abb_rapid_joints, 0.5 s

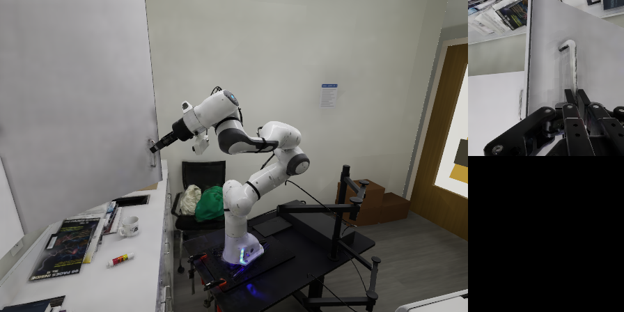R joints -20 -64 23 -135 -15 120 40, 360 2 627, 64 -54 -55, 64 77 -2, 9. Camera 563 863 857, -51 -81 -29, -84 54 0
MoveAbsJ [-19.7,-64.0,23.4,-134.9,-14.7,119.5,39.6], vmax, fine, tool0;
g_MoveTo 9.2;

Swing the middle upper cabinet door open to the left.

MoveAbsJ [-25.1,-62.4,41.7,-118.9,-8.3,102.1,53.0], vmax, fine, tool0;
g_MoveTo 0.1;
